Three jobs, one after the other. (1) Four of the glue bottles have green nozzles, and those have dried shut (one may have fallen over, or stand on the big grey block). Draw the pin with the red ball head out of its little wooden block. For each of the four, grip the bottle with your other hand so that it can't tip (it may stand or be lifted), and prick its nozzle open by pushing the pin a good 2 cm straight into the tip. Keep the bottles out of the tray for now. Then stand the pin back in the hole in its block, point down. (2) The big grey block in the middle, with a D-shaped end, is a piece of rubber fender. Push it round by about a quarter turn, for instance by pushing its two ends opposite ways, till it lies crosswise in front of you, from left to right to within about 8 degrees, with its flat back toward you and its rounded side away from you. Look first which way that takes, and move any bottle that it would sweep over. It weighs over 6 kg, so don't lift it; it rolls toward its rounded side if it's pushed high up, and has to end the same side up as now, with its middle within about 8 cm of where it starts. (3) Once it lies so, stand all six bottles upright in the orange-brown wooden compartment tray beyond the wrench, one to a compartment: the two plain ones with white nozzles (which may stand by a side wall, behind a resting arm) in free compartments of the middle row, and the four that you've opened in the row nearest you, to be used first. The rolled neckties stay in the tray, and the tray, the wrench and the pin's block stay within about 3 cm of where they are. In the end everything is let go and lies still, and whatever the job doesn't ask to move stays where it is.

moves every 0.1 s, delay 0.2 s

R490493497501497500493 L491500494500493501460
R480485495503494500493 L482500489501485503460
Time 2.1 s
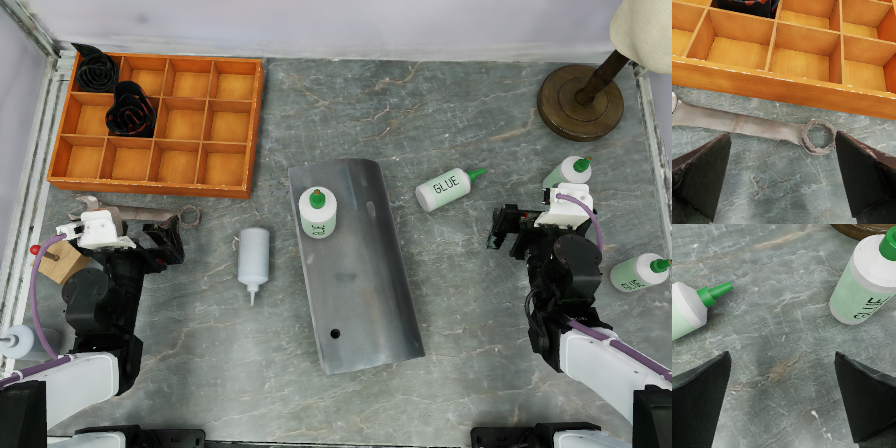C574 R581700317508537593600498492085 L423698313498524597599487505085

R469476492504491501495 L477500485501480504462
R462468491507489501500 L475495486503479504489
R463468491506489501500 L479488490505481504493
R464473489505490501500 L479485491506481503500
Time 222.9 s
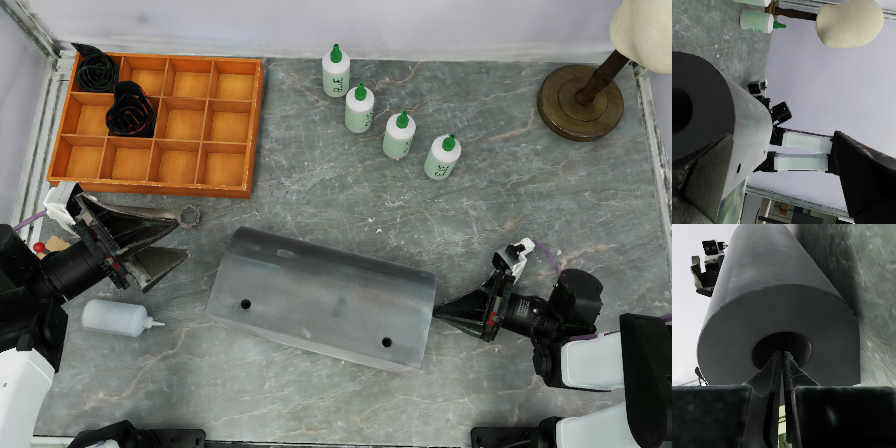C574 R540698276409518538507595470000 L447664296575522562512403519081

L500503501
L500503501
L500503501
L499503501
L499502501
L499502501
hold
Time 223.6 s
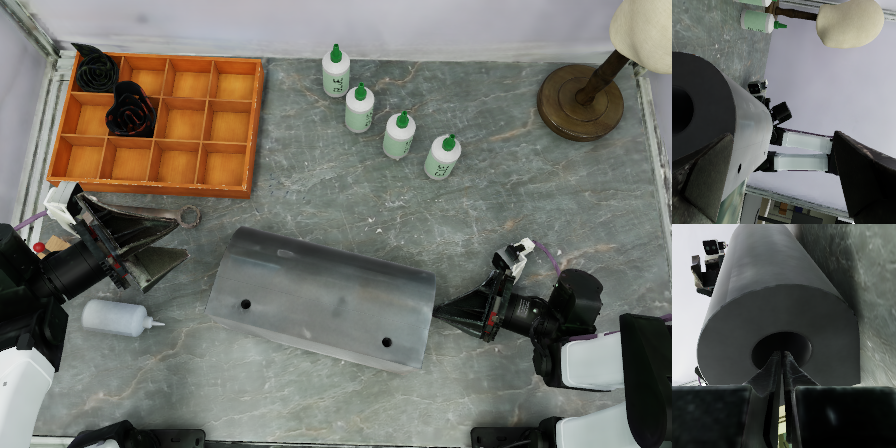C574 R540698276409518538507595470000 L447664296575522562512403520081

hold
R492498496500496501500
R484497493500491501500
R478497492500489501500
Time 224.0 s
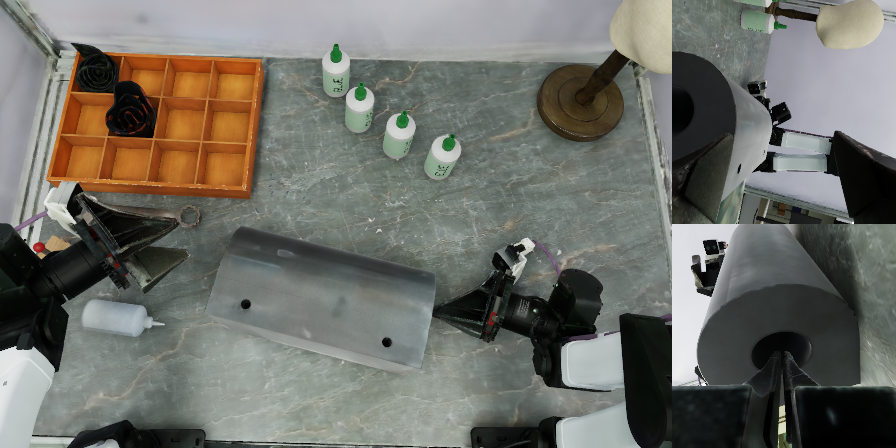C574 R540698276409518537507595470000 L447664297575522562512403521081

R479496495501489501500
R483494500501491501500
R485493504501492501500
R490494505500495501500
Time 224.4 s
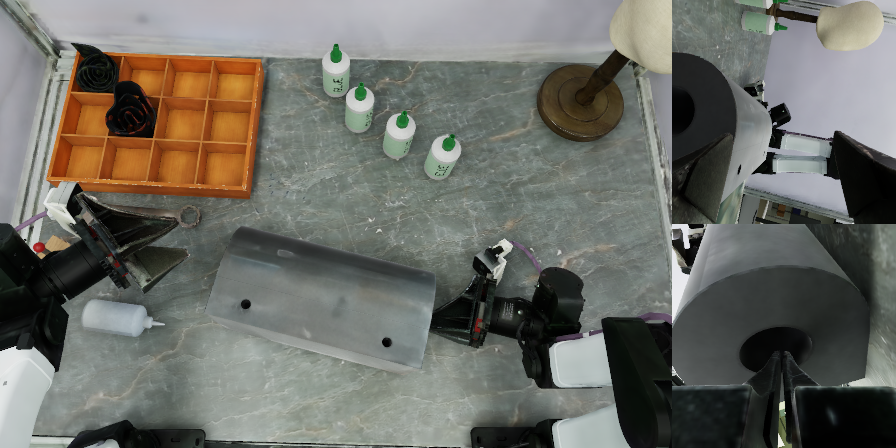C574 R533697271405518525510595471000 L447664297575522563512403521081

R492492504499495501500
R494489503499496501500
R495485504499496501500
R496482504500497501500
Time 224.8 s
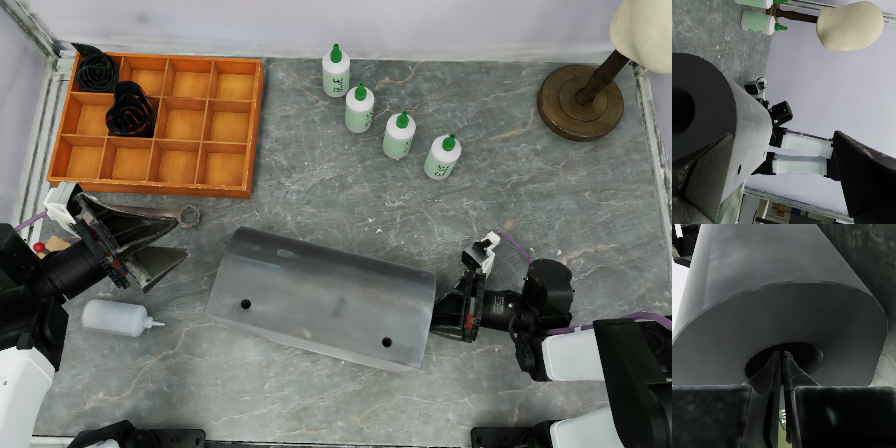C574 R530696272404518521512595472000 L447664297575522563512403521081

R497485504499497501500
R497485504501496502500
R497485504503495504500
R497484504504495504500
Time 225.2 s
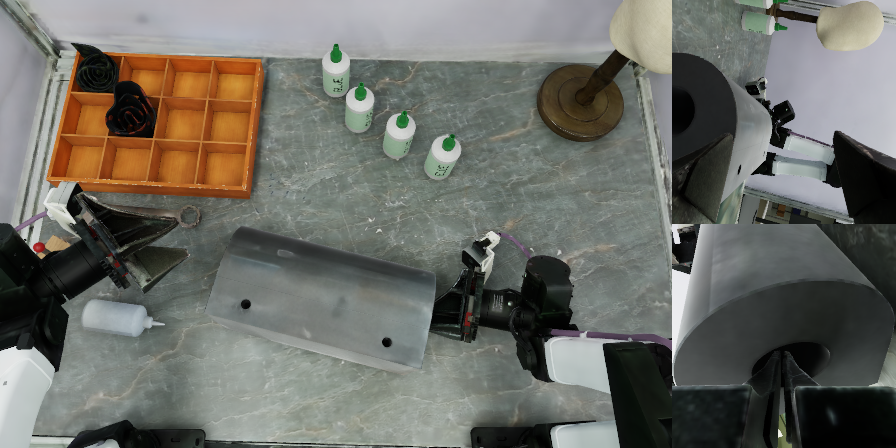C574 R530696272405522522514594469000 L447664297575522563512403521081

R497484504505495505500
R497484504505495505500
R497484503506495504500
R497485503506495504500
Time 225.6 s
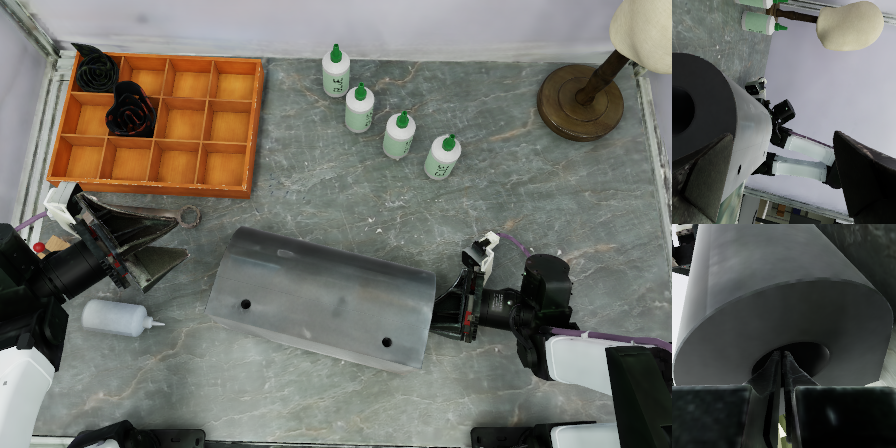C574 R530696272405523521515593467000 L447664297575522563512403521081

R498487502505496504500
R499489500504497504500
R499489500504497504500
R499489500504497504500
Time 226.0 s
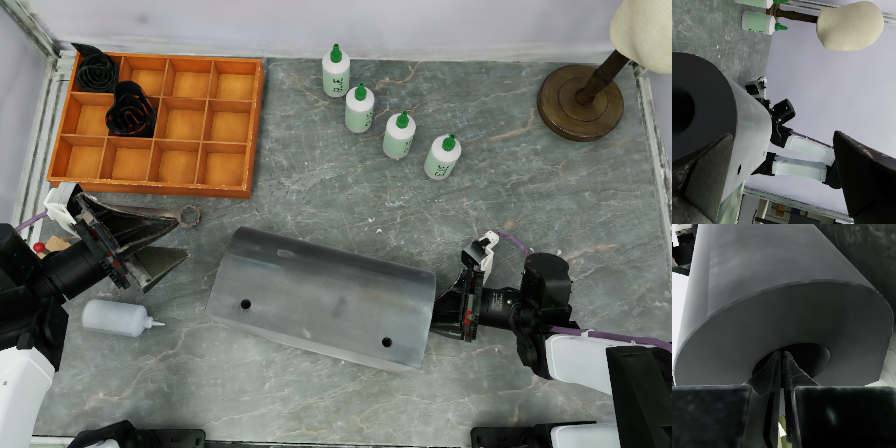C574 R530696272405523521515593467000 L447664297575523563512403521081

R499489500504497504500
R499489500504497504500
R499489500504497504500
R499489500504497504500
R499489500504497504500
R499489500504497504500
R500489501504498503500
R501490501504498503500
R501490501504498503500
R501490501504498503500
R501490501504498503500
R501490501504498503500
R501490501504498503500
R500490501503498503500
R500490500503498503500
R499491500502497503500
R500489503505498503500
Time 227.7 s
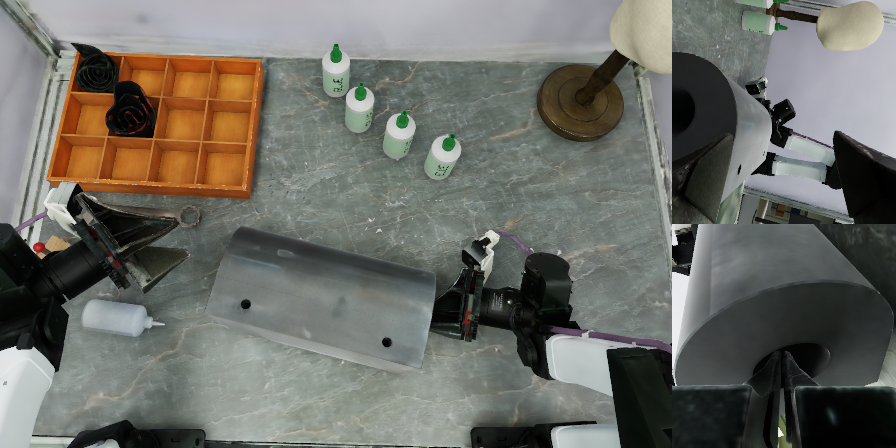C574 R530696272405523521516594468000 L447664297575523563512403521081

R499487506507498503500
R499485509509499503500
R499483511511499503500
R499481514513499503500
R500479517515500503500
R500477520517500502500
R499476522518500502500
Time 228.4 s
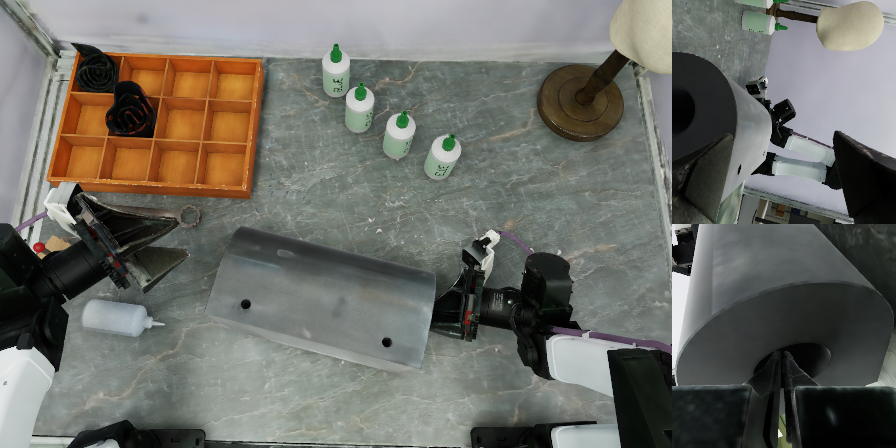C574 R530696273405523521516594469000 L447664297575523563512403521081

R499475523519501502500
R499474525519501502500
R499472528520502502500
R499470531523502502500
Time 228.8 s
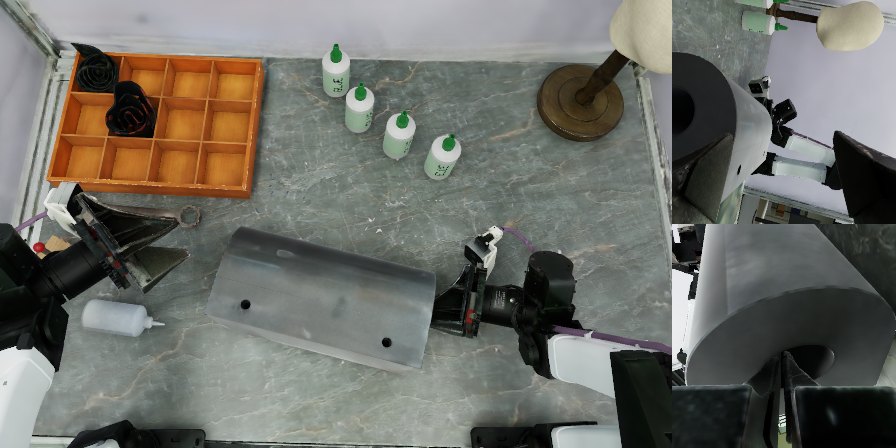C574 R531695274405522523516595473000 L447664297575523563512403521081

R499470532523502502500
R499470534523502502500
R499470535523502502500
R498470534522501502500
R498471532520500503500
R497472528518499504500
R496472526517498504500
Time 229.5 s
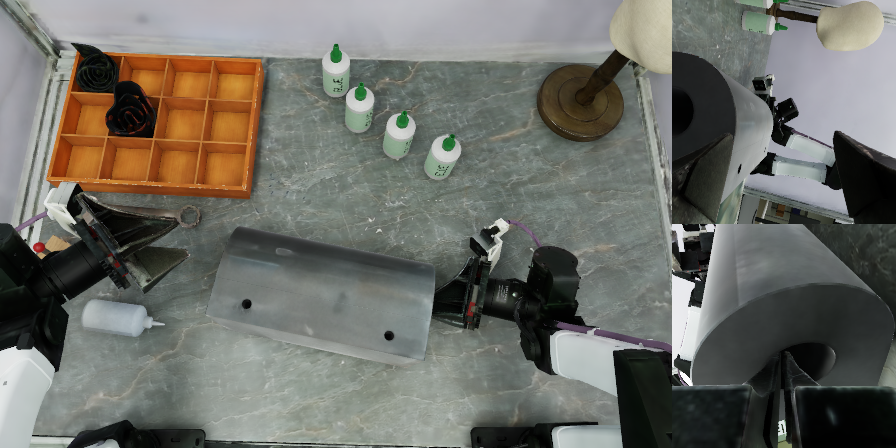C574 R532694278407523528517596478000 L447664297575523563512403521081

R496472525516497505500
R496472526516497505500
R496472526516497505500
R495472525516497505500
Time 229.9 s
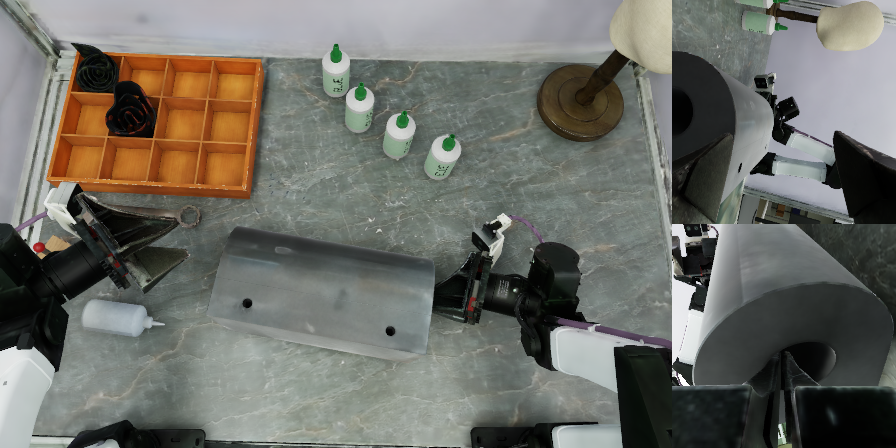C574 R532694280407523529517596478000 L447664297575523563512403521081

R495472524516497505500
R495472524516497505500
R495472524516497505500
R495472525516496505500
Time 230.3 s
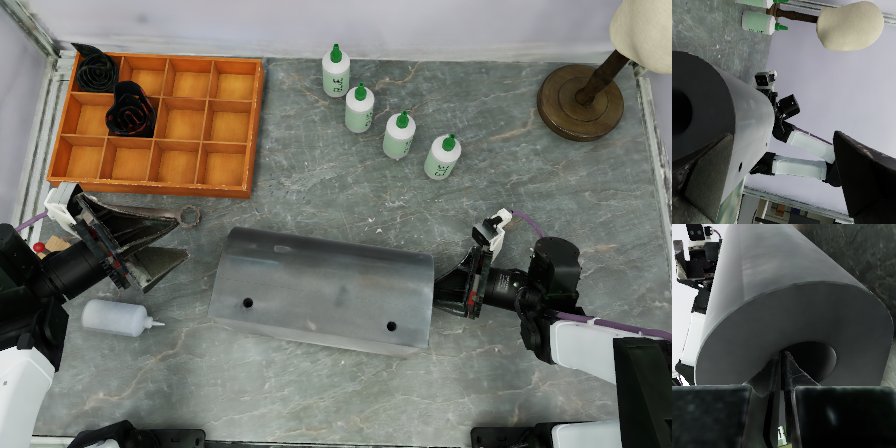C574 R533694282407522529516596478000 L447664297575523563512403521081

R494472524516496505500
R494472524517496505500
R494472523516496505500
R494472522516496505500
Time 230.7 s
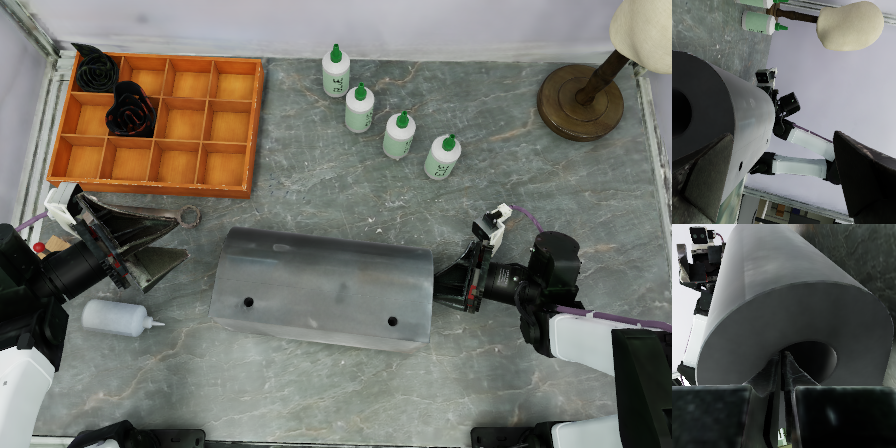C574 R533694284407522529516596479000 L447664297575523563512403521081

R494472522516496504500
R493472522516496504500
R493472521516496504500
R493472521516496505500
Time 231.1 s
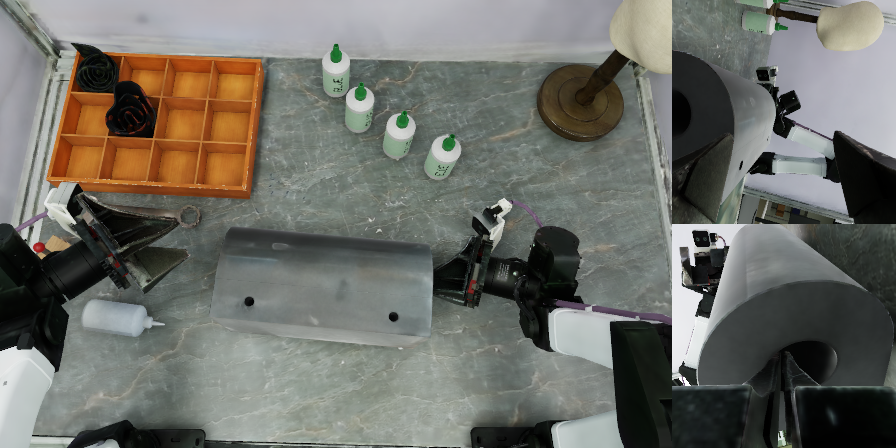C574 R533694287407521530516597480000 L447664297575523563512403521081

R493472521515495505500
R493472521515495505500
R492472521515495505500
R492472520515495505500
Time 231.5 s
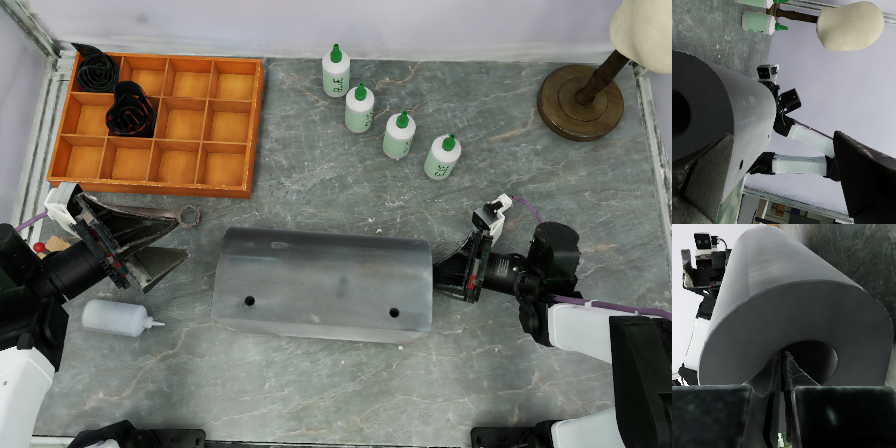C574 R533694288407521530515597480000 L447664297575523563512403521081

R492471519515495505500
R492471519515495505500
R492471520515495505500
R491471520515495505500
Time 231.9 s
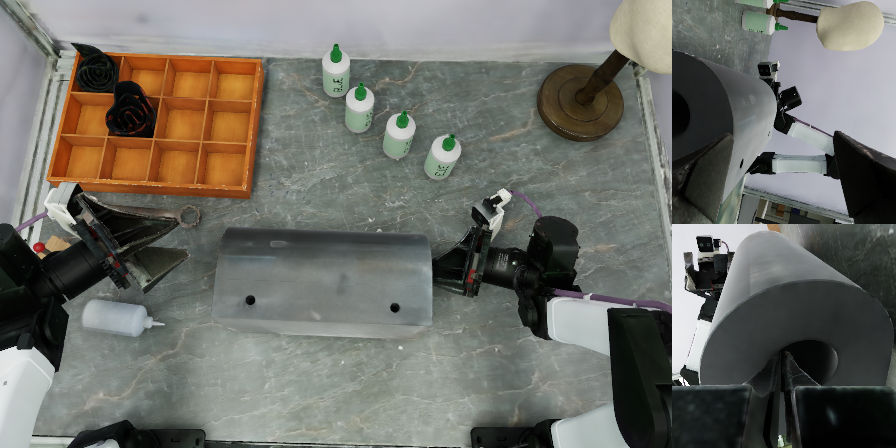C574 R533694290407520530515597481000 L447664297575523563512403521081

R491471520516495505500
R491471519516494505500
R491471519516494505500
R491471519516494505500
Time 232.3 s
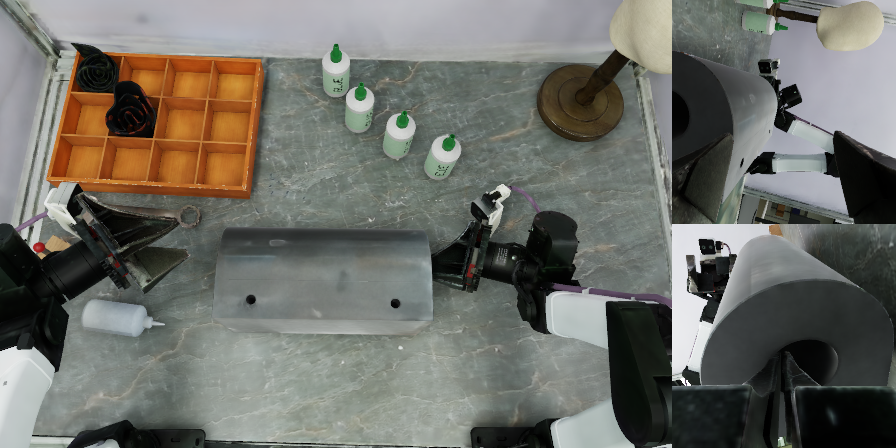C574 R533694293407520530514597481000 L447664297575523563512403521081

R490470519516494504500
R490470518516494504500
R490470518516494504500
R490470517516494504500
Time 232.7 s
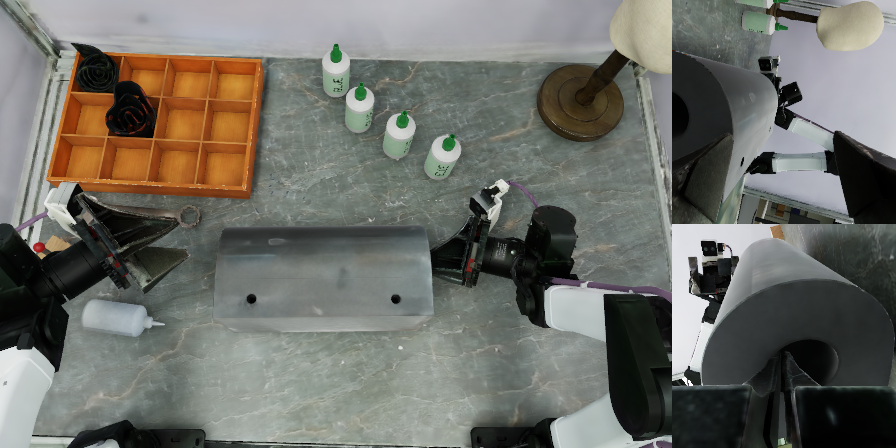C574 R533694295406519529514597481000 L447664297575523563512403521081

R490470515516494504500
R490470513516495504500
R491470512516495504500
R491471512516495504500
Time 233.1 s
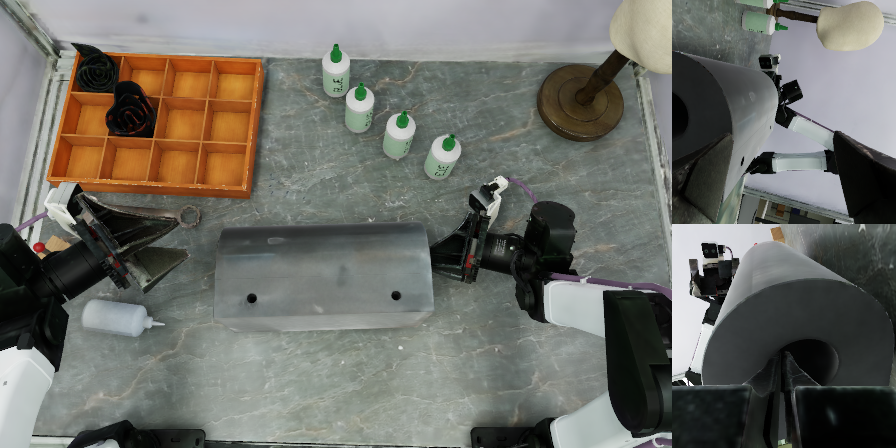C574 R533694296406520529514597481000 L447664297575523563512403521081

R491471512516495504500
R490470512516495504500
R490471512516495504500
R494484511510498502500 L494505496497495506500
R497498511504501500500 L488509492494491512500
R500512510499504497500 L482513489491487518500
R503525509493507495500 L478512488491486522500
R503531503493507495500 L476512489490485524500
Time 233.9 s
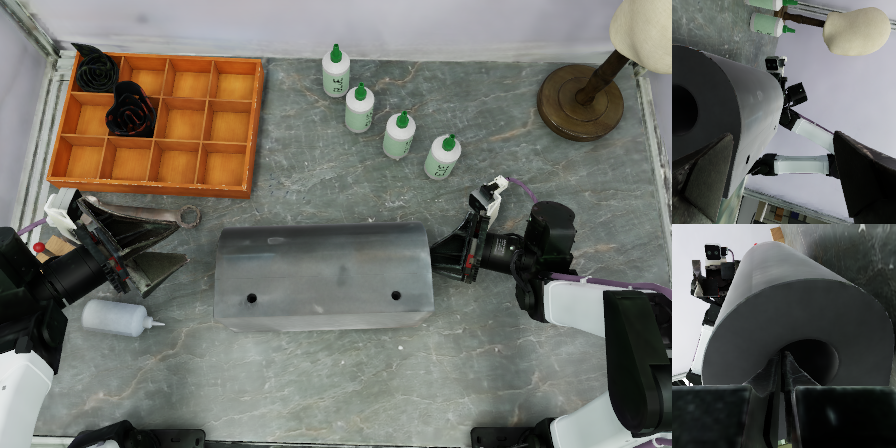C574 R533694296406520529514597481000 L446667294570530565516405527081

R503537497494507495500 L475513489489485525500
R505537497495508495500 L473515486489484525500
R508538498494510494500 L471514485489484525500
R513537499492512493500 L469513484489484525500
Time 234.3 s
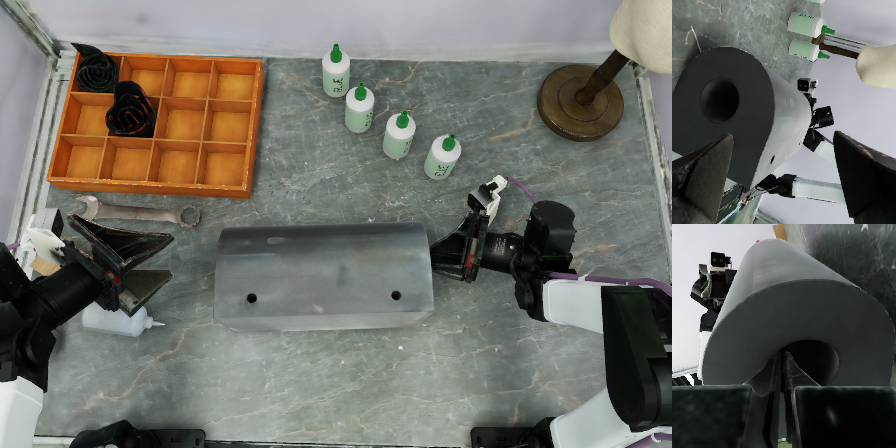C574 R532693296405517528512598483000 L440671290553550569530413540081

R516537499490514493500 L467511484489484525500
R521534500489516493500 L465510482488483525500
R523532501488518493500 L463509481489483526500
R522518501490516494500 L462508479489483526500
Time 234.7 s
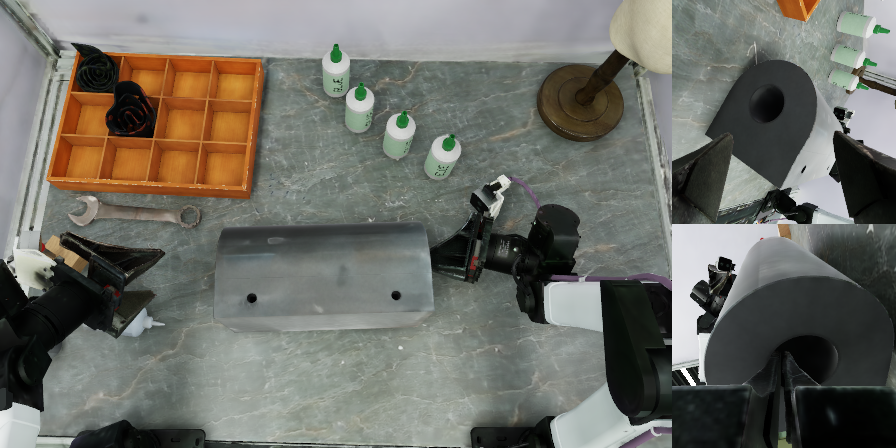C574 R535693295406514530510598486000 L433677285531567568540426554081

R519504502492515494500 L461507478489484526500
R518492503496515490500 L461506478489484525500
R518491503496516487500 L461506478489485525500
R515507504493516487500 L469502484492489520500
